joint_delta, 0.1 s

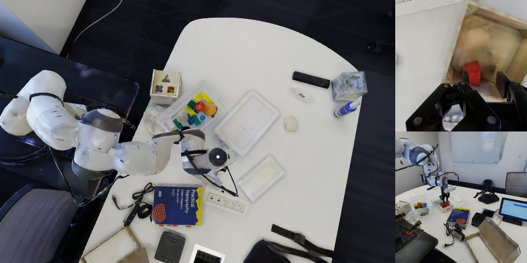R joints -18 59 23 -91 -35 143 -57, 666 40 85, 0 0 -100, -98 19 0, 44. Camera 630 -79 1423, -6 18 -98, 95 33 0

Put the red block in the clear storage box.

R500510503515499494498501
